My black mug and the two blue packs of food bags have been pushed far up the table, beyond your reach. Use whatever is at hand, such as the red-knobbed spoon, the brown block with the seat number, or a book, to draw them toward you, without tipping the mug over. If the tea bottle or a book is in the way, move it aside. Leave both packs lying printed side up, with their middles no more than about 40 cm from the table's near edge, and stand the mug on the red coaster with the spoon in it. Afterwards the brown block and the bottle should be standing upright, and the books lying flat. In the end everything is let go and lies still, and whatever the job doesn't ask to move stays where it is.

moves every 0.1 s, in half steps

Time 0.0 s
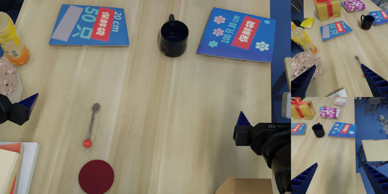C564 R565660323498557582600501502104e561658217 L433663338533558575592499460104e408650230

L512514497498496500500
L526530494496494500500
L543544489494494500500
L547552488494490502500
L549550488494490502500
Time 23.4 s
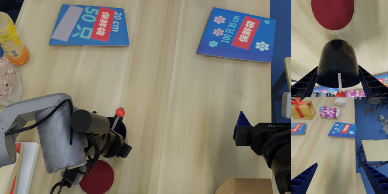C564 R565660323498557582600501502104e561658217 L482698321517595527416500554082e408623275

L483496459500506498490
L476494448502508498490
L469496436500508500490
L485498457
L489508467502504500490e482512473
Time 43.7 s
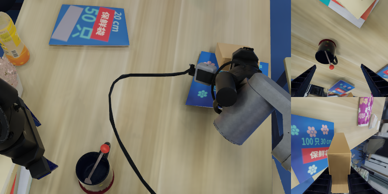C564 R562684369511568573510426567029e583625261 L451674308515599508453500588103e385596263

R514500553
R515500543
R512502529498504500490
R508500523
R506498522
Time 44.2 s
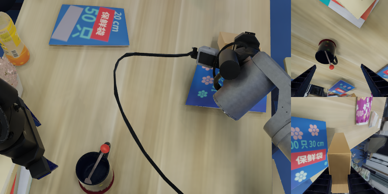C564 R564684378512569572512427568029e575622267 L451674308515599508453500588103e385596263

R506500520
R505502516
R503500512
R505500512
R503500512498502498490
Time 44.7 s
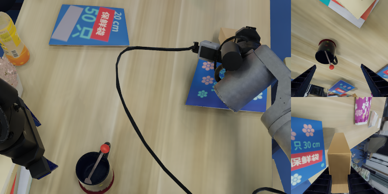C564 R565684382513569571512427568030e571621269 L451674308515599508453500588103e385596263

R503500512
R503500508
R504500502
hold
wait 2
R497516492498498500490
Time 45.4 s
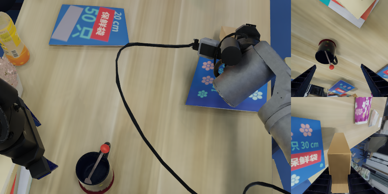C564 R565684383513569571512428568030e569620270 L451674308515599508453500588103e385596263

R497534486494496500490
R496548474492496503490
R497550468490498501490
R496530450488498501490
R493508434488500501490
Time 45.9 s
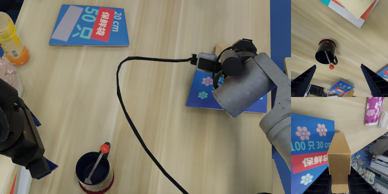C564 R564692375511575566512433574030e573623267 L451674308515599508453500588103e385596263

R488498429490500501490
R482498427490500503490
R486498427490500503490
R488498427488500501490
R488498427488500501490
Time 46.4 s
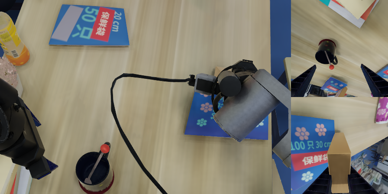C564 R561691357511581558513441580030e584625260 L451674308515599508453500588103e385596263

R488496429490500503490
R488496429488500503490
R488498429488500503490e520512474
R492464452494502500490e515502487
R498434474
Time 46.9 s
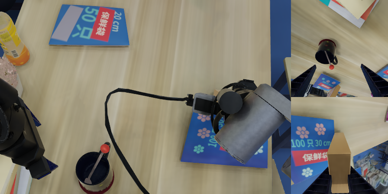C564 R559686341510586551515448584030e589625256 L451674308515599508453500588103e385596263

R467422485490498503490
R436432479482498503490
R422456480480498504490
R428482480480498504490
R434494477480500504490
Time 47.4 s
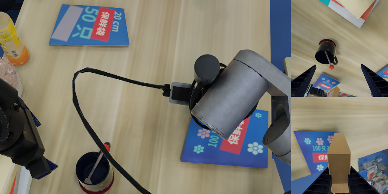C564 R543675335507593536514463592030e581619265 L451674308515599508453500588103e385596263

R457496485488500501490
R457496485486500501490e472470528
R444500478480500502490e462462533
R432496479482498501490
R459500485488500501490
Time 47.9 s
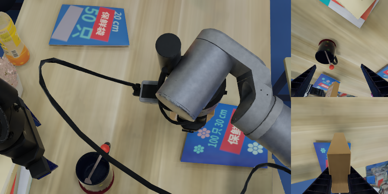C564 R529674330504597523514477596030e570614272 L451674308515599508453500588103e385596263

R459500483486500501490
R446502478480500502490e452464524
R428498478478498502490e440456527
R463498491488500499490
R463510487488498501490
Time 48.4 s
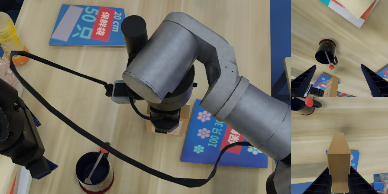C564 R516673326502599510513490599030e560608277 L451674308515599508453500588103e385596263

R459520483486500501490
R454518482486500501490e452478508
R469516488490500499490e462472507
R484510497496500496490
R492516497
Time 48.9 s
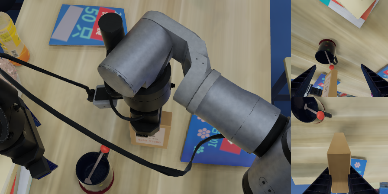C564 R507677322501600500513500599030e550604278 L451674308515599508453500588103e385596263

R500520500
R502522500
R502520498498500500490e498490502
R500518496e498486504
R508514503
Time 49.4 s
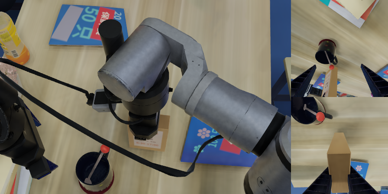C564 R506681322500600499512501599030e549604278 L451674308515599508453500588103e385596263

R504514502
R502514500
R502512498
R504508498
R504506500e496492502
